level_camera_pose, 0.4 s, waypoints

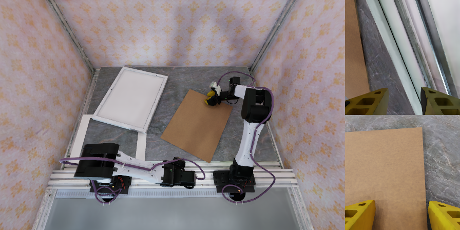R 228 836 598, -78 56 28, 42 13 90, 50. L 30 818 171, 22 85 47, -37 52 -77, 32. Camera 852, 0 87 49, 100 0 0
R557709400422556528542513590050 L507705293522585547463552423032

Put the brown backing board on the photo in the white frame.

R555711397422557525541517590050 L508704294523583551464556425033
